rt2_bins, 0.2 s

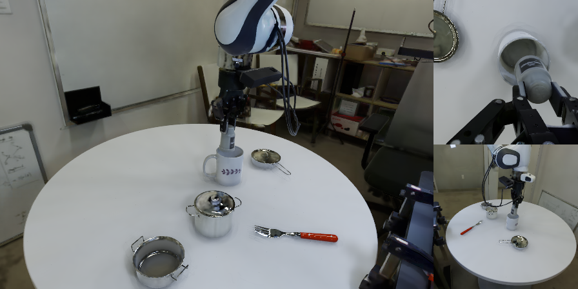R 652 -57 170, 1 3 -100, 4 100 3, 31. Camera 241 534 488, 54 -71 -46, -78 -62 5

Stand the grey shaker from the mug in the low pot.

0 124 148 150 128 128 133 254
